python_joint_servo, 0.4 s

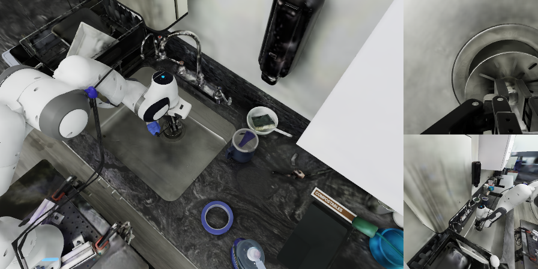R joints 8 53 -4 -100 7 153 28, 637 43 21, 0 0 -100, 49 87 0, 15. Camera 266 -452 1102, 35 31 -88, 66 -75 0
arm.servo_j([0.143, 0.933, -0.072, -1.743, 0.116, 2.675, 0.485])
arm.gripper.move(0.015)

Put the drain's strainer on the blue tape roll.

arm.servo_j([0.045, 0.677, -0.093, -1.991, 0.107, 2.661, 0.363])
arm.gripper.move(0.000)
